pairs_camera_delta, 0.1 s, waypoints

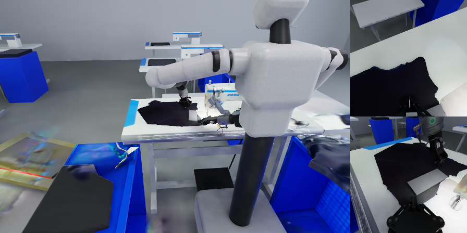R 149 29 1243, -74 9 67, 60 -39 70, 0. L 77 -64 1420, 16 57 80, 94 16 -30, 0. Camera 645, 0 -87 -48

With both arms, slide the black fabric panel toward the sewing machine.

R: position x=+0 y=+4 z=+1 rotation rx=-0.5 ry=+0.7 rz=-0.3 | L: position x=-3 y=+1 z=-1 rotation rx=-0.3 ry=-0.6 rz=-0.1
